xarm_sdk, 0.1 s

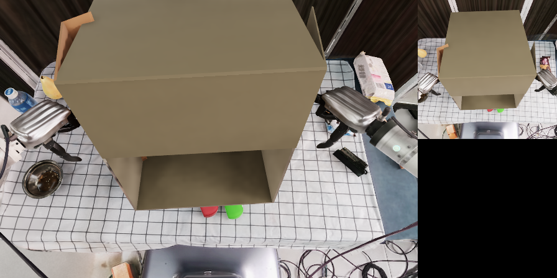R 477 -261 334, -5 63 -78, 85 43 30, 105, tips -18 63 141, -24 158 141, -27 81 82, -41 81 70, -57 80 61. L 461 254 332, 6 -50 -86, 87 -40 29, 102, tips -17 61 142, -10 153 146, 9 80 89, 27 80 84, 43 78 76. Camera 207 -32 882, 40 1 -92, -2 -100 -2
right.set_servo_cartesian([477.0, -261.1, 334.3, 158.9, -33.6, 129.1])
right.set_gripper_position(841)
right.move_thumb(-18.0, 62.8, 140.8)
right.move_index(-23.5, 157.9, 140.6)
right.move_middle(-26.8, 80.9, 81.6)
right.move_ring(-41.4, 81.3, 70.3)
right.move_little(-56.6, 80.1, 60.7)
left.set_servo_cartesian([461.0, 254.3, 332.1, 161.6, 24.3, 57.4])
left.set_gripper_position(843)
left.move_thumb(-17.1, 60.7, 142.0)
left.move_index(-9.8, 152.6, 146.3)
left.move_middle(9.5, 80.4, 89.4)
left.move_ring(26.7, 80.5, 83.7)
left.move_little(43.5, 77.5, 76.1)

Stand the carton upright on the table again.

right.set_servo_cartesian([450.1, -253.2, 356.4, 157.7, -33.3, 132.8])
right.set_gripper_position(850)
right.move_index(-23.5, 158.1, 140.6)
left.set_servo_cartesian([437.1, 249.1, 349.0, 161.5, 24.3, 54.5])
left.set_gripper_position(850)
left.move_thumb(-17.1, 60.6, 142.0)
left.move_index(-10.0, 153.3, 146.1)
